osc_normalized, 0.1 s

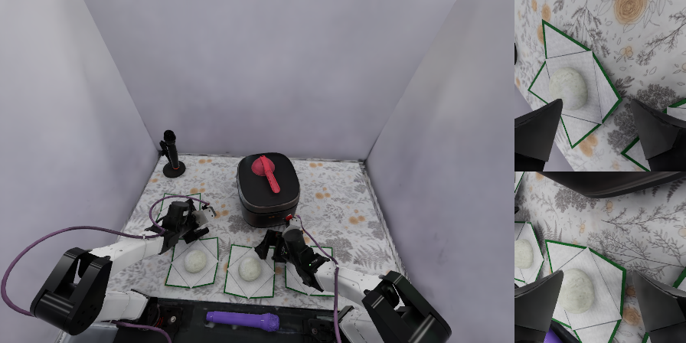R 241 -68 49, 58 55 -60, 20 -81 -55, 91. L 333 265 50, 70 -7 -71, -62 -55 -56, 92. Camera -72 -45 850, 66 4 -75, 7 -100 1

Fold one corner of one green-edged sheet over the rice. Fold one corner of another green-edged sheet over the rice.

[-0.034, 0.025, 0.039, -0.003, 0.002, -0.007, -1.00, 0.005, 0.039, 0.007, 0.005, 0.028, -0.006, -1.00]
